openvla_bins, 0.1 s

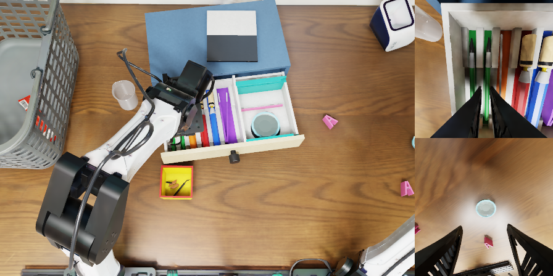R 541 -10 872, -2 35 94, 87 47 -16, 69. L -65 -31 878, -5 9 99, 99 -13 6, 15. Camera 898, 0 -33 -94

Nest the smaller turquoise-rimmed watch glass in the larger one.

128 128 128 128 128 128 182 128 128 128 128 128 128 37
